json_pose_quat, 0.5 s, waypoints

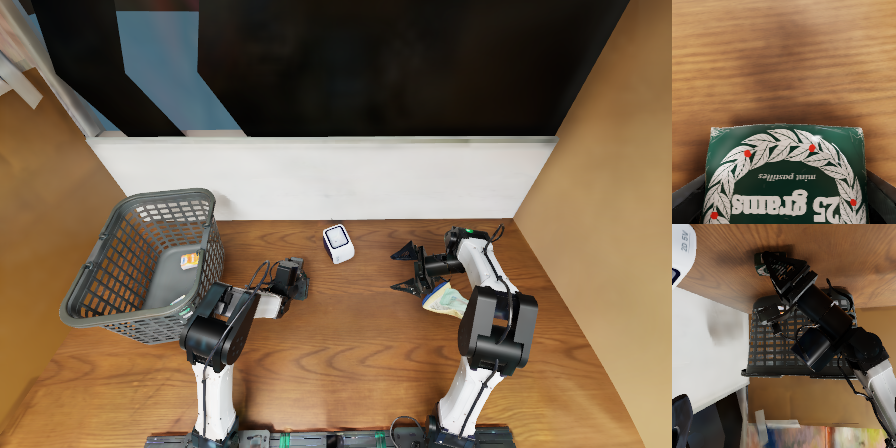R 375 -182 209, 14 87 -47, -99 16 0, 95. L 457 122 15, 70 -12 -70, -18 -98 0, 62. Camera -40 -1 871, 67 -2 -74, -2 -100 1
{"right": {"position": [0.375, -0.182, 0.209], "rotation": [0.392, -0.554, 0.653, 0.335], "gripper": 0.095}, "left": {"position": [0.457, 0.122, 0.015], "rotation": [0.032, 0.919, -0.083, 0.384], "gripper": 0.062}}

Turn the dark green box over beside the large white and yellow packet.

{"right": {"position": [0.375, -0.182, 0.210], "rotation": [0.392, -0.554, 0.653, 0.336], "gripper": 0.096}, "left": {"position": [0.450, 0.102, 0.064], "rotation": [0.081, 0.918, -0.064, 0.382], "gripper": 0.057}}
